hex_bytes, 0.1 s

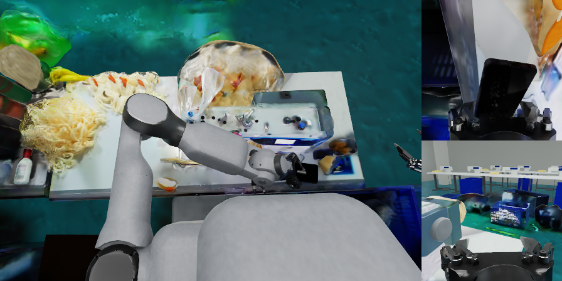R 601 715 218, -47 26 84, 87 -1 49, 88. L 333 911 146, 61 78 8, -6 -6 100, 76. Camera 945, 0 96 28, 100 0 0

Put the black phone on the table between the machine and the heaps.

8008008008008008000007E38097DD800800800503
